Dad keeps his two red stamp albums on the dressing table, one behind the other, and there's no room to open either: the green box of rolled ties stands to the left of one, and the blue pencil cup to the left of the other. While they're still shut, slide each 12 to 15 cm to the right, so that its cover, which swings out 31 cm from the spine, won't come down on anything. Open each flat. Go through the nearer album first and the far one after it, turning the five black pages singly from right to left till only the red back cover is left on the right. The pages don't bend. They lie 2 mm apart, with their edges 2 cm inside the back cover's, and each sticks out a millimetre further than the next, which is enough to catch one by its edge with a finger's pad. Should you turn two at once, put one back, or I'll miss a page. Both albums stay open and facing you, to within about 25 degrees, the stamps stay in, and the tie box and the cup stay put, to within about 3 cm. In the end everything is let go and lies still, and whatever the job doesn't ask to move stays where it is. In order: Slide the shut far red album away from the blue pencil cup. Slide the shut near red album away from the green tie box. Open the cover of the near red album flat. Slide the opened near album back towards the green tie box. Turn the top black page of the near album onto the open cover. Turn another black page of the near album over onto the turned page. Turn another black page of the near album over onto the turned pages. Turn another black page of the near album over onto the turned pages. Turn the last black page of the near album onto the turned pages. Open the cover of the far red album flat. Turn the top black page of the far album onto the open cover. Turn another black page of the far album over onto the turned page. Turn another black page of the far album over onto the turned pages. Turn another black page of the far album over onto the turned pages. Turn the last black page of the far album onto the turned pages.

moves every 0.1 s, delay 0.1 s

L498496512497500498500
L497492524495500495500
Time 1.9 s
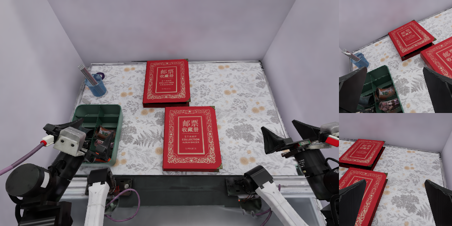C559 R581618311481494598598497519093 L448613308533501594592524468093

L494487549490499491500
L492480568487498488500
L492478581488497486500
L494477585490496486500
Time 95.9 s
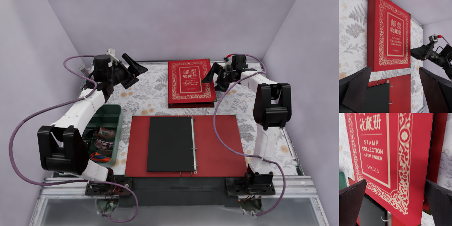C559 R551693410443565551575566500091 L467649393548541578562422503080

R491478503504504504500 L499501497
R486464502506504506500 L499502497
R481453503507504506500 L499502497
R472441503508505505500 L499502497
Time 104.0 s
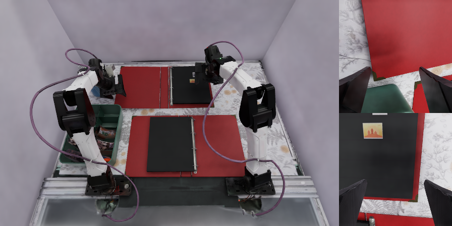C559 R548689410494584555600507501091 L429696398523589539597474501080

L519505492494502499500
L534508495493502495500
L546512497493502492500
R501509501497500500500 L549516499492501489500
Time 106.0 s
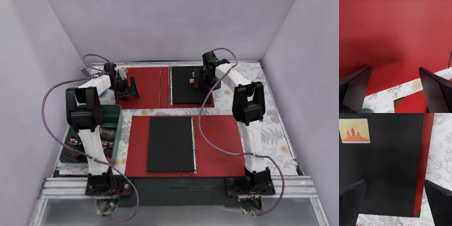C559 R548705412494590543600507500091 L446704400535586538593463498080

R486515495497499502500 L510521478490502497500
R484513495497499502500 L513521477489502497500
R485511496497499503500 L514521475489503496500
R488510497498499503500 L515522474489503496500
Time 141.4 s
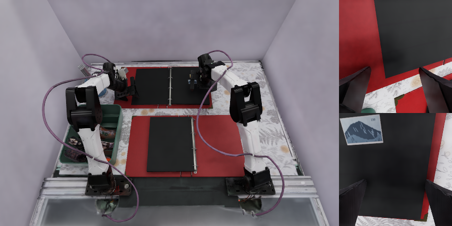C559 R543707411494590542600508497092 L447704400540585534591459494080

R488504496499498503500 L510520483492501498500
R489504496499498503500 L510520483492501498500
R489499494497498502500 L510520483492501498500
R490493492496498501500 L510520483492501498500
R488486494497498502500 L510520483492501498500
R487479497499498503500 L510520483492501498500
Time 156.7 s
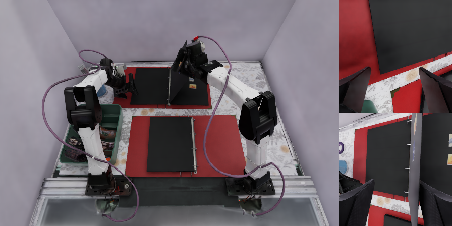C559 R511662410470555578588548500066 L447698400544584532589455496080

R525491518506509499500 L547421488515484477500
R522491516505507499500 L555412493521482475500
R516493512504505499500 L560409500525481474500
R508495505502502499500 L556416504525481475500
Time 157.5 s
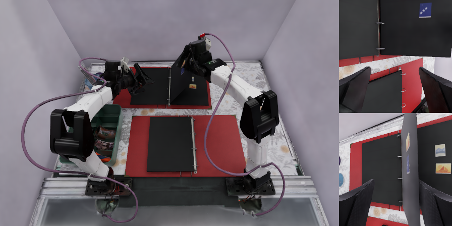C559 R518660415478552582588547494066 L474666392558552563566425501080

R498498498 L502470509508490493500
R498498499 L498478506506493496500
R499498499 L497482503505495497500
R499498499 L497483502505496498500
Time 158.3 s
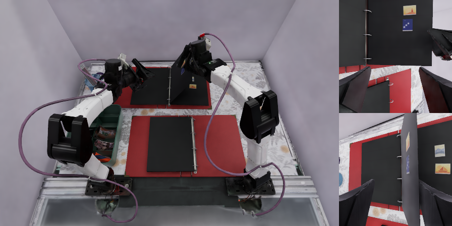C559 R518660415477552582588546495065 L476658394555542572560420501080

R499499499
L501504500
L501504499
L501503500
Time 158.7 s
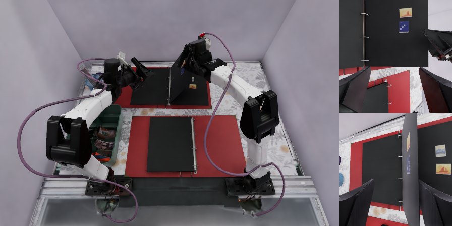C559 R518660415477552582588547495065 L476656394555541573559420500080

L500503500
L500503500
L500503500
L500503500
L500503500
L500503500
L500503500
L500503500
L500503500
L500503500
L500503500
L500502500
R494497499501501503500 L498502500
R489495498501501505500 L497502500499501501500
R478492497501501510500 L497502500
R467488496501502515500 L497501501
R459485498502501519504 L498500501
R455484501502501522500 L498499501
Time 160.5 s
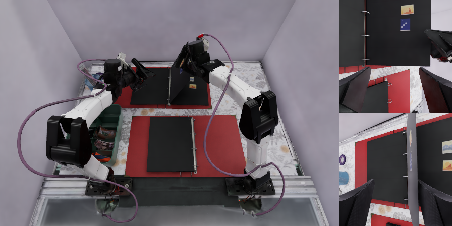C559 R513659413474551582585552495066 L476657394555542572560420501080

R452485505503502523500 L498498502
R450490507502502523500 L499498502
R446499509501502520500 L499498501
R445505509500502518500 L499496501
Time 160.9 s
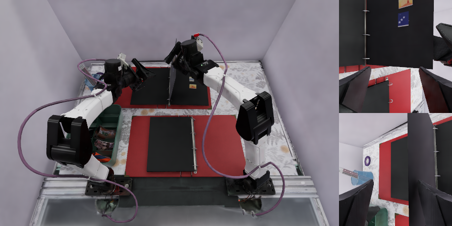C559 R500652413465542584574567497068 L476658394555543572560420501080

R449508510500503514500 L499495501
R455508510501504512500 L500495501
R473507510501505508500 L500495501
R487507509501505505500 L500495502
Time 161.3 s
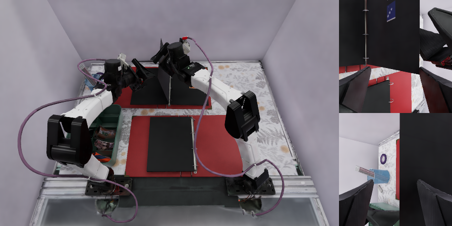C559 R484653413459538583565576498068 L476658394555543571560420501080

R497507509500505503500 L500495501
R499505509501504503500 L500497501
R510504508501504502500 L494504501498503502500
R522504507501503502500 L489511501496506506500
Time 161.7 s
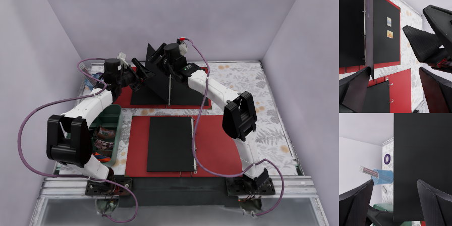C559 R482652413459536584563578497068 L476657394556542572560420500080

R545505504499502499500 L479525502491511512500
R566503501497501497500 L473540500486516516500
R574503498494498491506 L469556496481519519500
R571508495493493485506 L468567490478521521500
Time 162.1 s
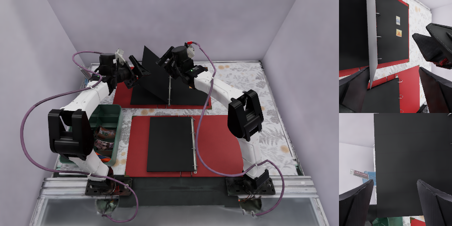C559 R494658415463542583565576491069 L468661398556551565568427499080

R560529489487489478508 L470575484477521521500
R552556482481486472505 L472577481476520521500
R550572479476485469507 L474571480479517518500
R551572480476485469505 L475565481483513516500
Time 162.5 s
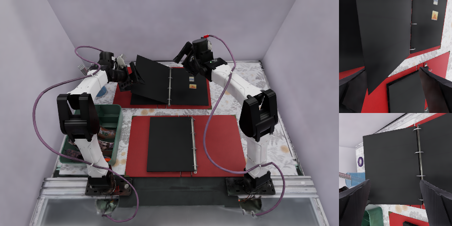C559 R515660415468553578577563489078 L458680400553572544581442498080

R553573484475485469507 L469550482487509516500
R556576483474486468505 L463537486491506516500
R557576481474486469507 L464528499495503515500
R557574478474486469505 L468526507497502514500
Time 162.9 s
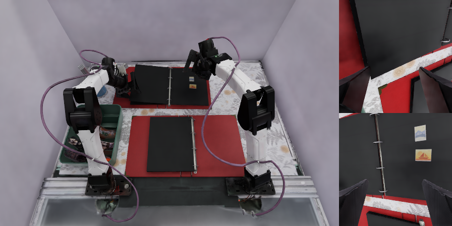C559 R530677414477574563592538488086 L450695398546583532588453496080

R549569479477488473506 L480526505496501511500
R542564482481490477500 L490526497495501507500
R527558484487493484500 L496522491494500505500
R515553487491496489500 L498518491496500503500
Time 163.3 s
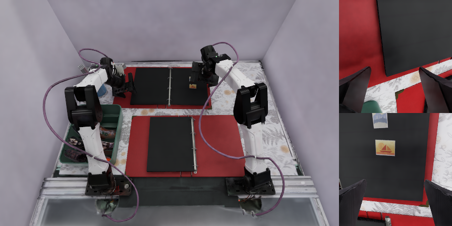C559 R542694411490588546599515493091 L444700402539586532592460495080

R506545490494498493500 L499519491496500503500
R501541493495499495500 L499521490496500502500
R501538494496499496500 L500524487495500502500
R502536493496499496500 L500525485494500502500
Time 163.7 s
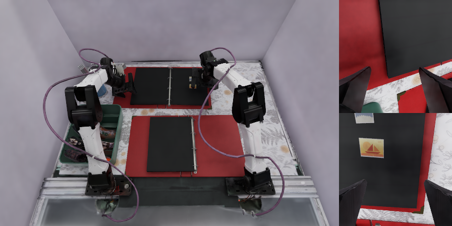C559 R544702410493590544599510494091 L444700403538586533592461494080

R502534491495499496500 L500525484494500502500
R501533491495499496500 L500524485495499502500
R500531491495499496500 L500525483495499501500
R500529490495499496500 L500524483495499501500
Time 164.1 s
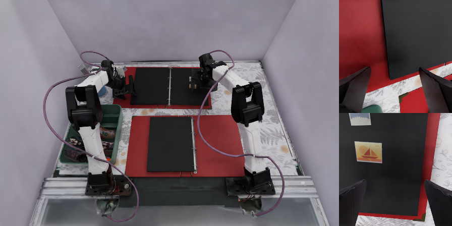C559 R544706411493590544599510494091 L444704401538587532592462494080

R497526489495499497500 L502519485495500501500
R495523489495499498500 L504519484495500500500
R492520489495499498500 L507520483494501499500
R489518489495499499500 L510520482494501498500
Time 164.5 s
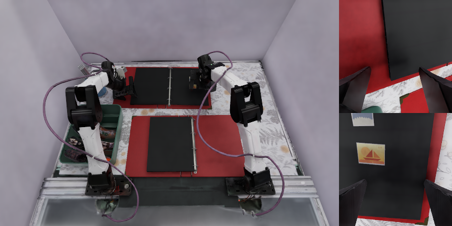C559 R542707411493589545599510495091 L444704401538586533592462494080

R489515489495498500500 L512520481493501497500
R487513490495498501500 L513520480493502496500
R486511490496498502500 L514520479492502496500
R485510490496498502500 L516520478492502496500
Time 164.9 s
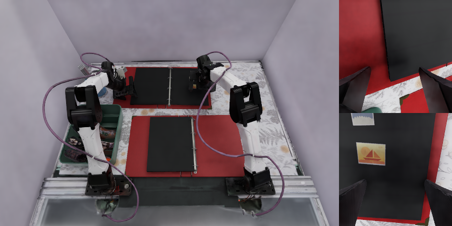C559 R542707411494589545600509495092 L444704401539586534592461493080

R485510490496498502500 L515521477491502496500
R485510490496498502500 L514521477491502497500
R485510490496498502500 L513521477490501497500
R485510490496498502500 L513521477490501497500
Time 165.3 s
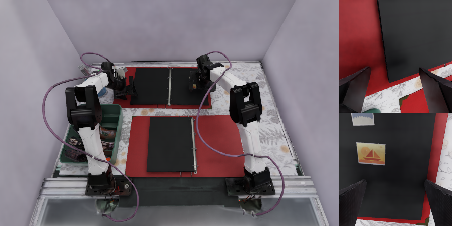C559 R542707411495589545600508495092 L445704402540585535591460492080

R485510490496498502500 L513521476490501497500
R486509491496498502500 L513521477490501497500
R487509491496498503500 L513521476490501497500
R487508491496498503500 L512521476490501498500
R488508492496498504500 L512521476490501498500
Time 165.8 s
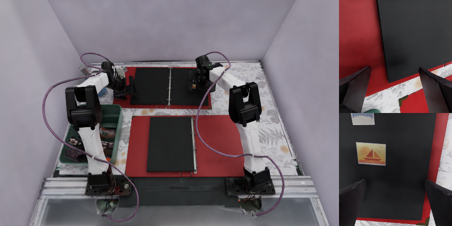C559 R542708411496589544600507495093 L445704402540585535591460492080

R488508492496498504500 L512521476490501498500
R488507492496498504500 L512521476490501498500
R489507492496498503500 L513521476490501498500
R489507493497498503500 L512521476490501498500
R489506493497498503500 L512521475489501498500
R490506494497498503500 L512521475489501498500
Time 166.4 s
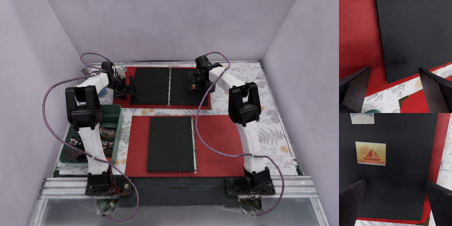C559 R541708410496590543600507495093 L445704402540584535591460492080

R490506494497498503500 L512521475489501498500
R491501493496498503500 L512521475489501498500
R492495491495498502500 L512521475489501498500
R491488495496499503500 L512521475489501498500
R491481498497499503500 L512521475489501498500
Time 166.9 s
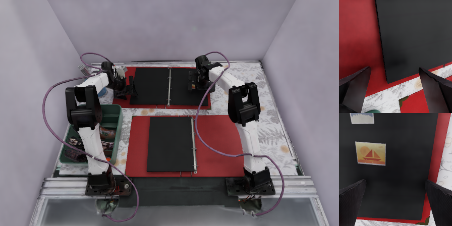C559 R541708410496591542600507495093 L445704402540584535591460492080

R489469505503499506500 L512521475489501498500
R488458511508500509500 L512521475489501498500
R486444514516501517500 L512521475489501498500
R483425517522503525500 L512521475489501498500
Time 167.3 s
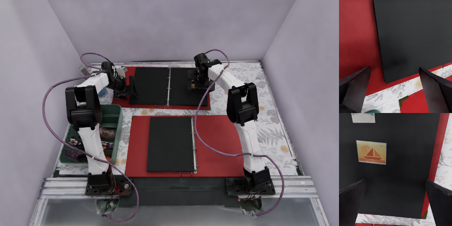C559 R540706410496592540600507495093 L445704402540584536591460492080

R482407518528506533500 L510521476489501498500
R481394519532508537500 L509521477489501499500
R479395519534511536500 L506521478489500500500
R477402518535514532500 L503521479490500501500
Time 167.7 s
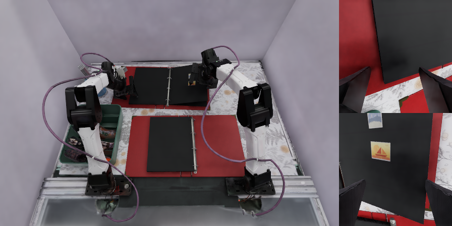C559 R538689410482581555596527490093 L445704402540584536591460491080

R468416516532514520482 L499520480490499502500
R464429513528515507482 L495520481490498503500
R467443513522512500477 L495510484490498501500
R478453514518510497489 L495499486490498500500
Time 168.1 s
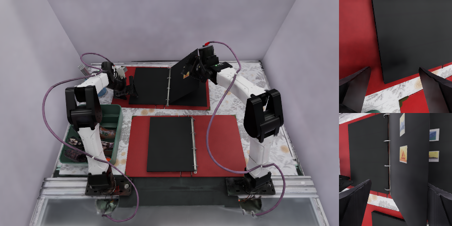C559 R521671409470562572587549495074 L445704402540584536591460491080

R503460521515510497492 L498482488491498496500
R521475523511512496500 L502465494493499493500
R532488523507512495500 L512449497499496488500
R532491522506512496500 L521440496503493484500
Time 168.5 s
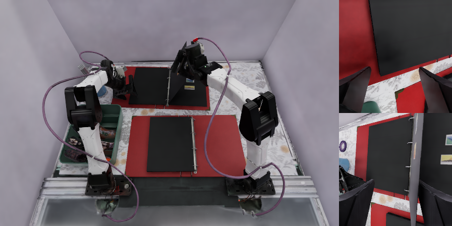C559 R509662408468555577587550500066 L445699401543585531590457493080

R531490521506511496500 L536437488508488479500
R531489520506510496500 L547426486513484477500
R528489518506509497500 L555417490520481475500
R521490514505507497500 L560412499524481474500
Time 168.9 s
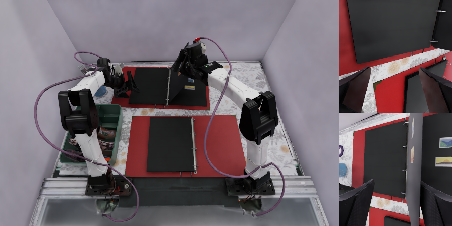C559 R513663410473555579587549497066 L453687395551577539583444502080

R511491508505504498500 L557418503524481474500
R502492502503501498500 L549425506522481475500
R498494500 L536440508518483479500
R497496498 L525450509515484484500
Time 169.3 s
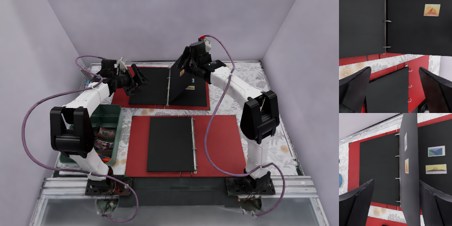C559 R518661414479552583588547493066 L470668392559556559569427500080

R498497498 L511463510511487489500
R499499498 L503473509508490493500
R499499498 L498480507506493496500
R499499498 L497484504505495498500
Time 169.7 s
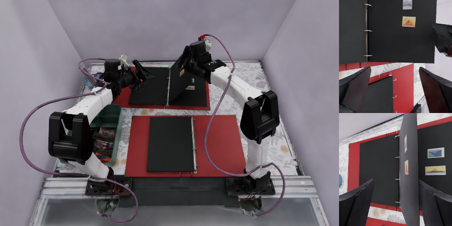C559 R518661414479552583588546493066 L475661394558546567561421501080

R499499498 L498486502505496498500
R499499498 L498487502505496499500
R499499498 L498488501504497499500
R499499498 L499490501503498499500
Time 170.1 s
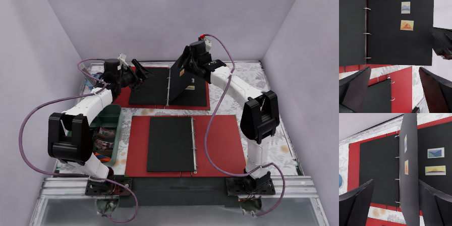C559 R518661414479552583588546493066 L475659394557544570560420501080

R499499498 L500495500
R499499498
R499499498 L501503499
R499499498 L501503499
